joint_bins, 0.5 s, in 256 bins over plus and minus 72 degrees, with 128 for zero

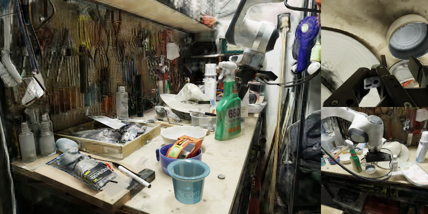R joints -2 31 -55 -107 56 117 -106, 460 -441 85, 31 18 -93, -38 92 5, 40. Camera 311 474 257, 47 -86 -19, -88 -47 -3

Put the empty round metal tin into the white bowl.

124 135 134 127 135 132 122 116
